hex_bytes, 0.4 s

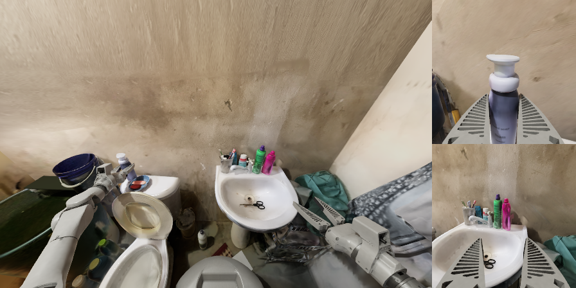R 382 484 292, -19 26 95, 98 0 20, 93. L -582 554 588, -16 27 95, 99 0 17, 64. Base. Camera 619, 0 54 84, 100 0 0

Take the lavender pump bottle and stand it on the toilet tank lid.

8008008008008008003687CF80F8157FA808807847800800800
